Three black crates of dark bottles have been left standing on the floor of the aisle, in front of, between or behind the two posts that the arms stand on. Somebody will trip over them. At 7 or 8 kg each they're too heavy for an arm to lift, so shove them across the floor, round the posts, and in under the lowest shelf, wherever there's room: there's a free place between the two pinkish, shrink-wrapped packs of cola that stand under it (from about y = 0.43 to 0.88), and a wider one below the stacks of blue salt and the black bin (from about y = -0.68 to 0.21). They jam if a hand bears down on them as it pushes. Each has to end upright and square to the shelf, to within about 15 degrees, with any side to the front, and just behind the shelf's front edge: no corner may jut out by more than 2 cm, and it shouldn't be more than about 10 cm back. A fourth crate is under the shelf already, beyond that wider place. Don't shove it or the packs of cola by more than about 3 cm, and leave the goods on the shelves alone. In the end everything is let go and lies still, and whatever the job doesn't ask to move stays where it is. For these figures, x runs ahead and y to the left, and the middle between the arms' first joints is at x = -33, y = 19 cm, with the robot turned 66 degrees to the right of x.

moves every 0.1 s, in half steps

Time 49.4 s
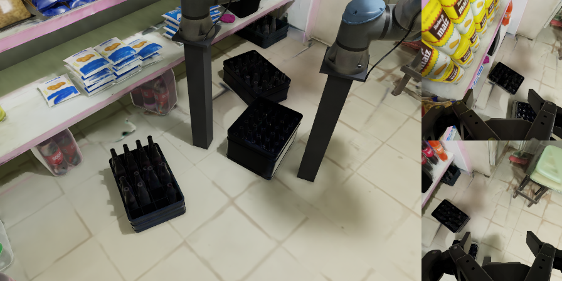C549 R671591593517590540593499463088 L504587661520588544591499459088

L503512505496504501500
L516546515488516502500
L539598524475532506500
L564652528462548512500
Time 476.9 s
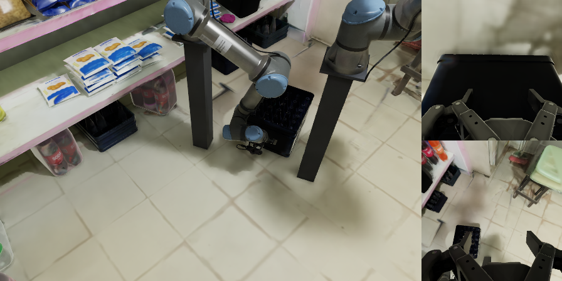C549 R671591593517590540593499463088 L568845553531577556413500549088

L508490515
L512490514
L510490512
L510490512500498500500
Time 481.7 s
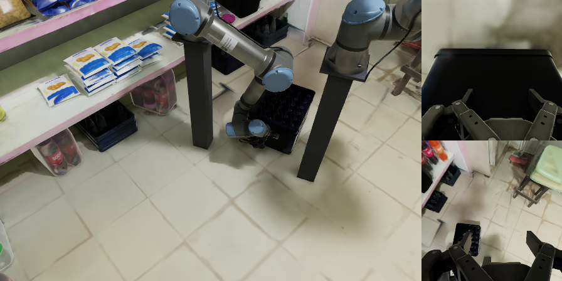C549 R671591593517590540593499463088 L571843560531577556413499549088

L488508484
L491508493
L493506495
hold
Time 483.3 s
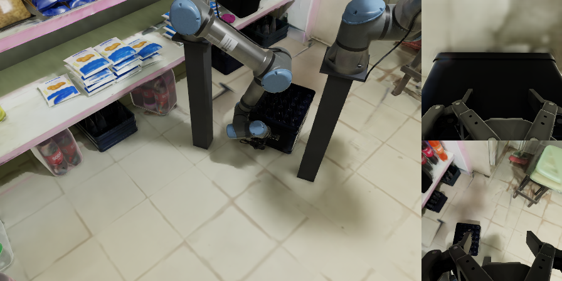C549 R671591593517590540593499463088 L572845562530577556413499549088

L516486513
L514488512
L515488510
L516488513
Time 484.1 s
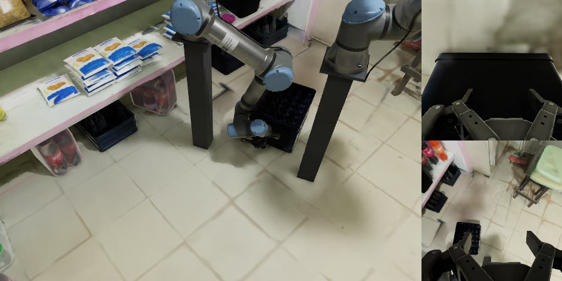C549 R671591593517590540593499463088 L573845562530577556412499548088

L495504495
L498502500
hold
L495498491
L490496484
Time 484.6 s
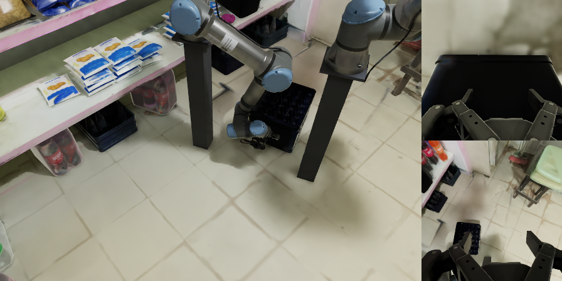C549 R671591593517590540593499463088 L572845561530577556412499548088

L489492480
L493492483
L495492483
L494494485
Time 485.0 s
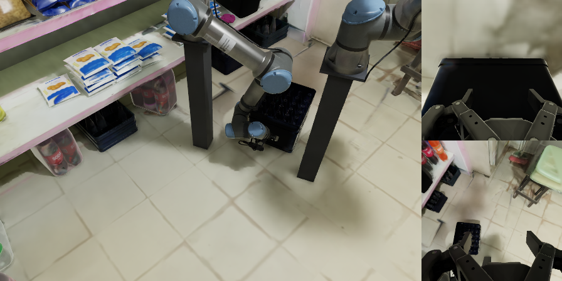C549 R671591593517590540593499463088 L570844558530577556412499548088

L496494485
L496494487
L498494488
L498496490
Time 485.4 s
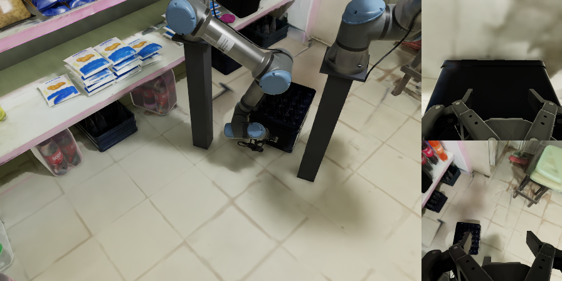C549 R671591593517590540593499463088 L569843556530577556412499548088

L497496491
L497496491
L499496494
L499496492
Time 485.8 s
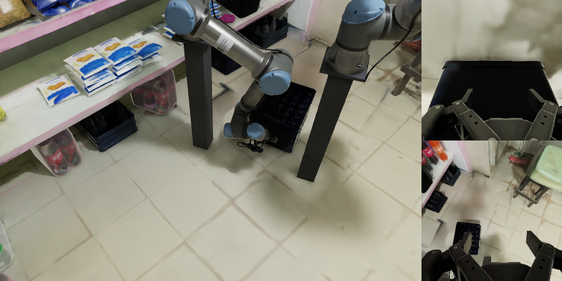C549 R671591593517590540593499463088 L568843555530577556412499548088

L499498494
L499498494
L501498494
L501496494
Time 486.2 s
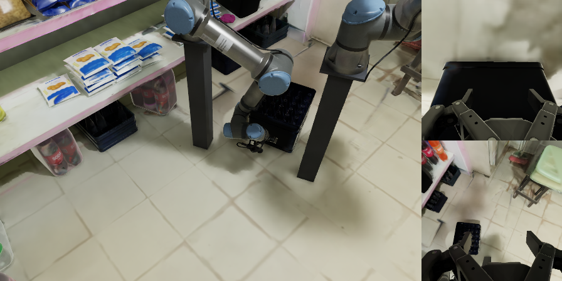C549 R671591593517590540593499463088 L568842554530577556412499548088

L501496494
L499496496
L499498494
L499498494
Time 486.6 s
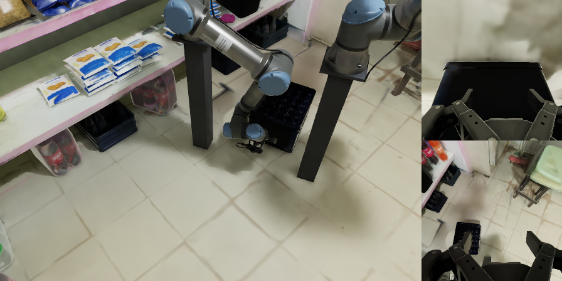C549 R671591593517590540593499463088 L567842553530577556412499548088

L501498494
L501496494
L501496494
L501498496
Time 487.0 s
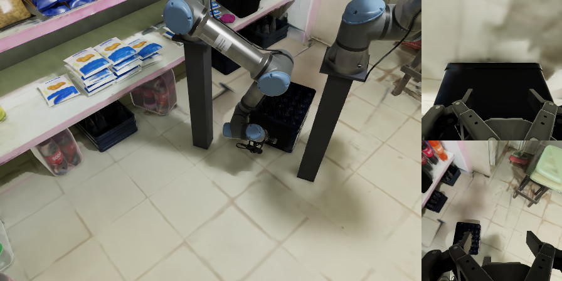C549 R671591593517590540593499463088 L567842552530577556412499548088

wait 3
L503490492
L503462470501502504500
L497418443504502511500
L482374420507504517500
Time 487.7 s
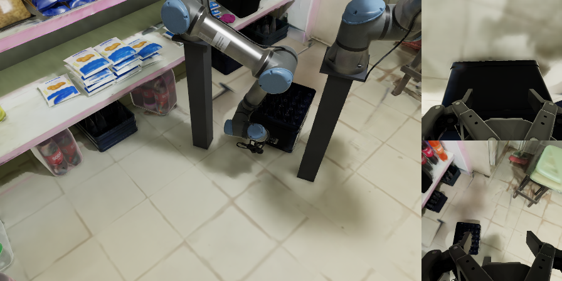C549 R671591593517590540593499463088 L566833546527578557413494549088

L461336413511504520500
L436314419513506518500
L415304436516506517500
L407316457516506513500
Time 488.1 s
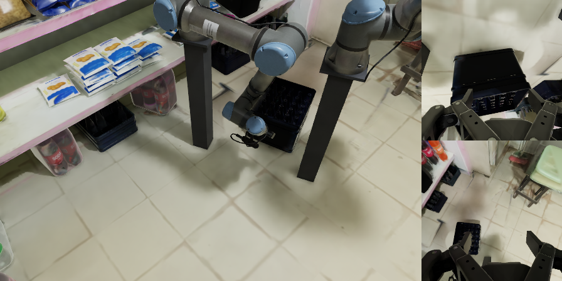C549 R671591593517590540593499463088 L554800532520575563416480551088

L415346477515504508500
L441398491512502504500
L474454498
L494488499
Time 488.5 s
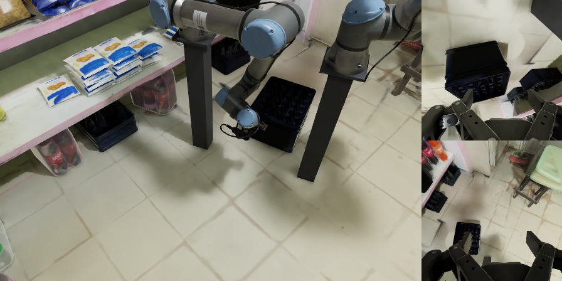C549 R671591593517590540593499463088 L545783530519572567418474550088

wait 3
L501500504498494502500
L504498513492478501500
L510494528484452501500
L514486539477424503500
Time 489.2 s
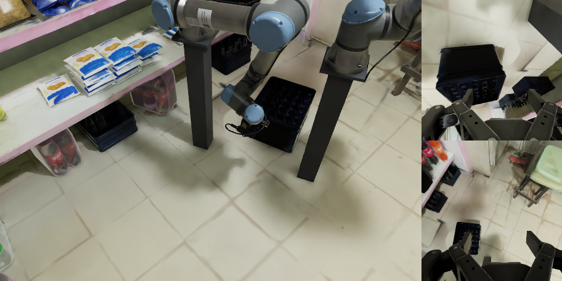C549 R671591593517590540593499463088 L545783534506576565410476536088

L515478545475402504500
L517466547473388502500
L517456545475380502500
L522444542475374502500
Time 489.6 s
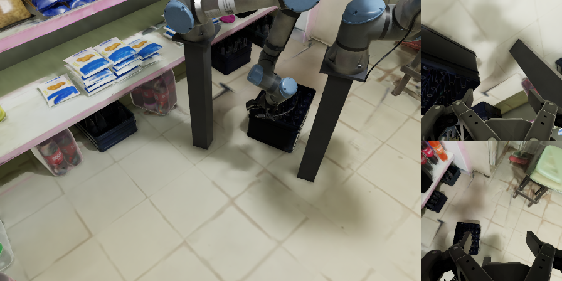C549 R671591593517590540593499463088 L548776542465584541407475473088

L525436536479376503500
L529432533481384503500
L530436529485400504500
L527446522489422504500
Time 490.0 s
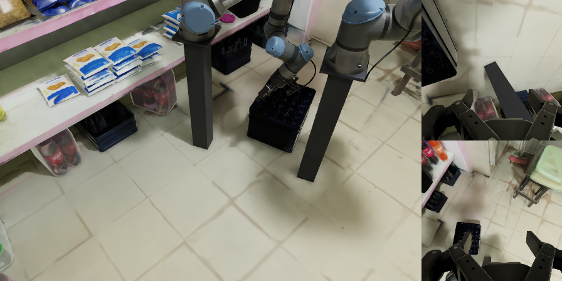C549 R671591593517590540593499463088 L553765548449586500446467423088

L518464515493452503500
L509484507498480502500
L504496503
hold
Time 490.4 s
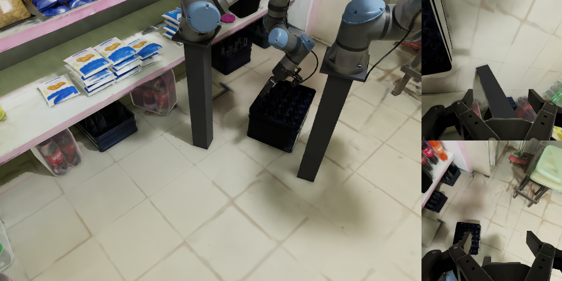C549 R671591593517590540593499463088 L555762549448585491458465416088

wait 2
L506502501
L521512507
L540526516502500498500
L561540526504500499500
L580550533506500499500
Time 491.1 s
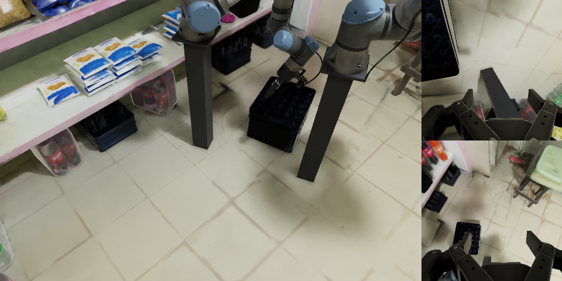C549 R671591593517590540593499463088 L563766552449586492458467416088

L597560539508500499500
L610570546509502497500
L620576551510502498500
L627580556510502498500
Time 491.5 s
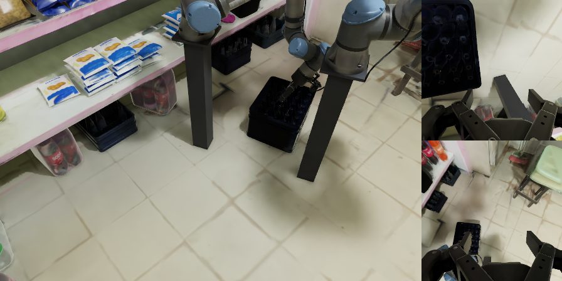C549 R671591593517590540593499463088 L583779560451587498456473414088

L630582559512502498500
L630584561513502496500
L630582561513502496500
L626578562513500496500
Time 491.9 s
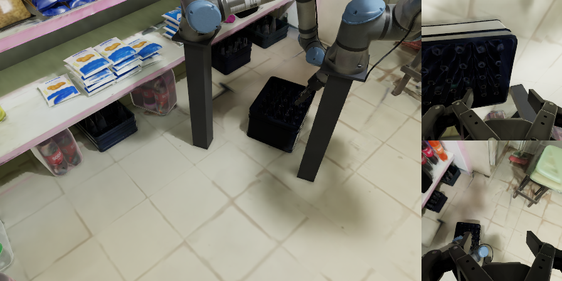C549 R671591593517590540593499463088 L608793571453588505455481413088

L620574563512500498500
L610568562512500498500
L602562558512502498500
L593556555513502496500
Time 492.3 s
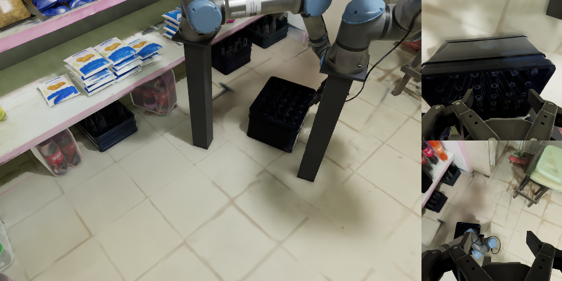C549 R671591593517590540593499463088 L628805582455588513454489412088

L581550551513502496500
L568544545510500498500
L558536541510500498500
L549530536509500497500
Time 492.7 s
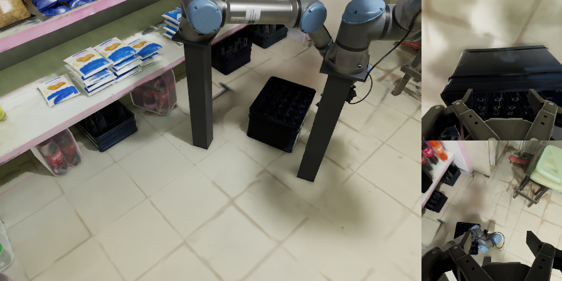C549 R671591593517590540593499463088 L641812590457588519453496412088

L536524530509500497500
L527518524
L517512519
L508508511502500500500
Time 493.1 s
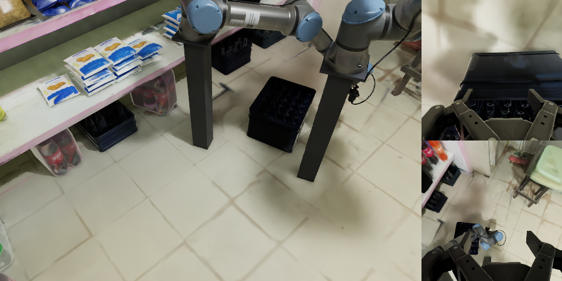C549 R671591593517590540593499463088 L647815594458588522453499412088

L501506504
L498504502
L498504500
L498504500
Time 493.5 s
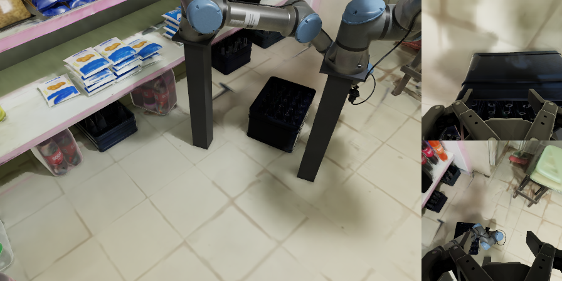C549 R671591593517590540593499463088 L647815595458588522453500412088

L498504500
hold
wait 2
L493508495
L485516490
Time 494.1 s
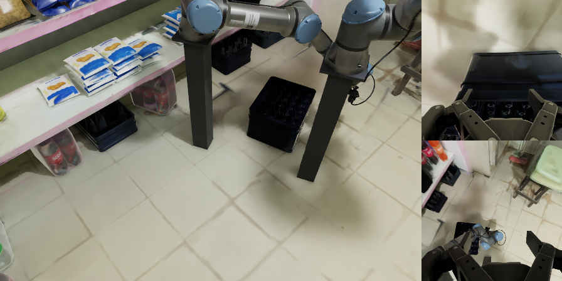C549 R671591593517590540593499463088 L646816594458588522453500412088

L480524485502500502500
L480524483
L482524483
L484522485
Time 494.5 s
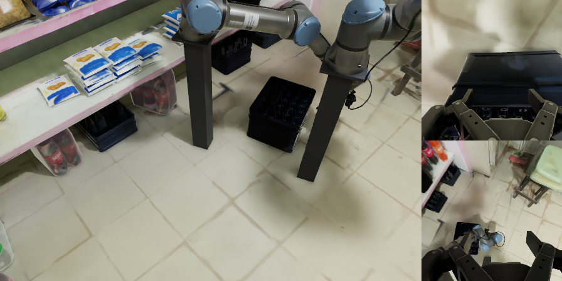C549 R671591593517590540593499463088 L643820591457587523453500412088

L482524485502500502500
L482524485
L482524483
L484522485
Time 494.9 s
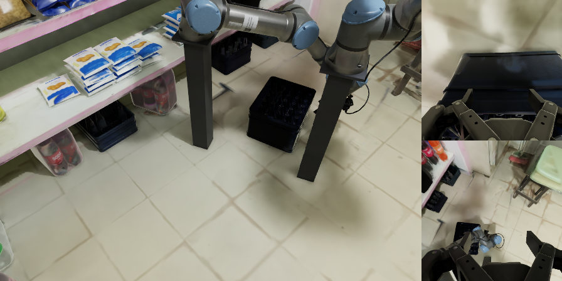C549 R671591593517590540593499463088 L640824589456586524453500412088

L484522485500500502500
L484520487
L488516488
L490514488502500502500
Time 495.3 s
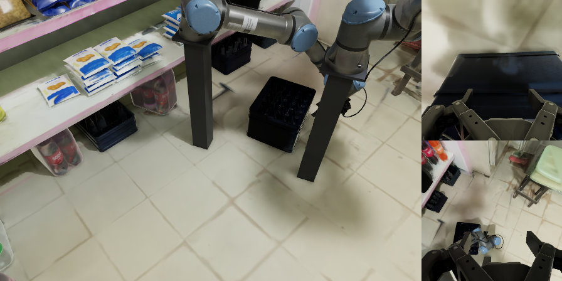C549 R671591593517590540593499463088 L637828587455586524453500412088

L489512490
L489512490
L491510493
L497508493
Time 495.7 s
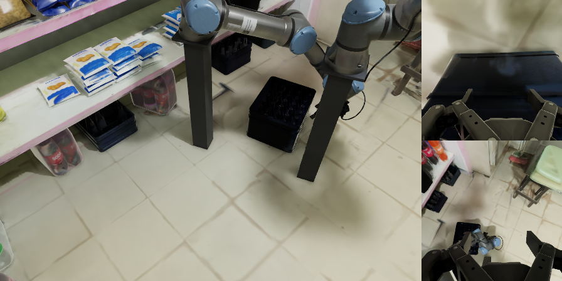C549 R671591593517590540593499463088 L635830585454585524453500412088

L495510493
L495508493
L495508493
L497506495
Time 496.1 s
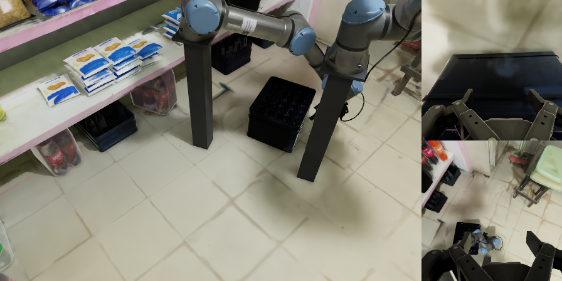C549 R671591593517590540593499463088 L634831584454585524453500412088

L497506495
L497506495
L497506495
L497506495
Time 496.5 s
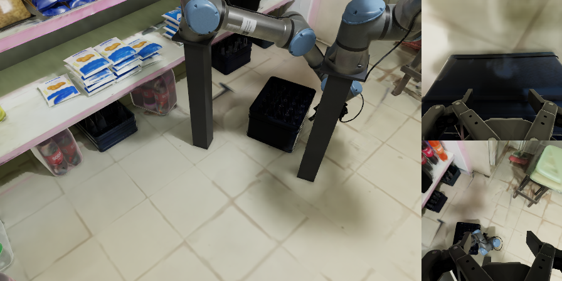C549 R671591593517590540593499463088 L633832584454585524453500412088

L496504497502500502500
L498504498
L498502498
L497504495
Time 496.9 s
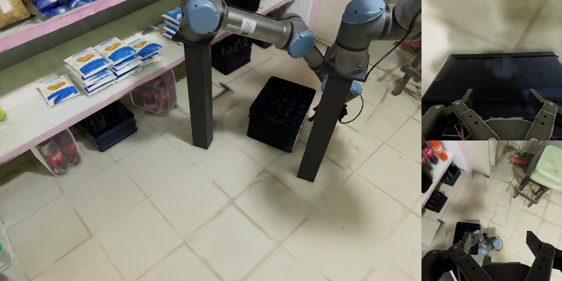C549 R671591593517590540593499463088 L633833583453585525453500412088

L499504496
L499504496
L498504498
L496502497
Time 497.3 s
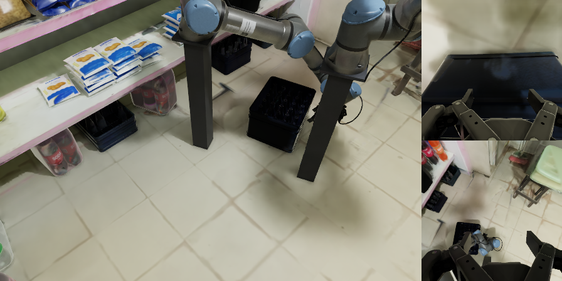C549 R671591593517590540593499463088 L632834583453585525453500412088

L498502498
hold
L504500499
hold
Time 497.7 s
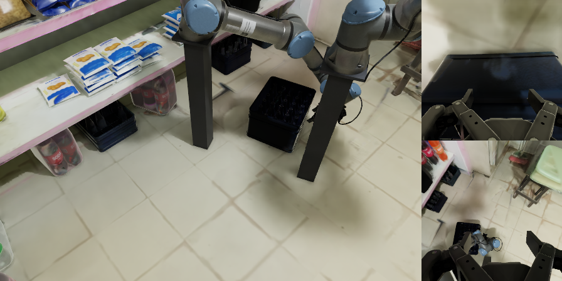C549 R671591593517590540593499463088 L632834583453585525453500412088

hold
hold
hold
L494500501
L487500504
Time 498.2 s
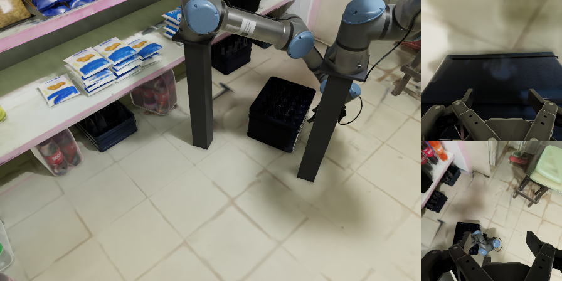C549 R671591593517590540593499463088 L631834582453585525453500412088

L483498507
L486494510
L486494510
L480496511
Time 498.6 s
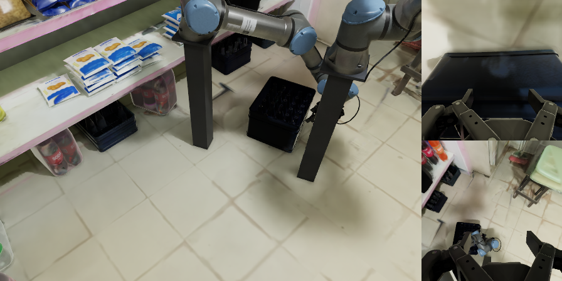C549 R671591593517590540593499463088 L630834583454585525453500412088

L500500500500500500500
L500500500
L506498503
L520500499
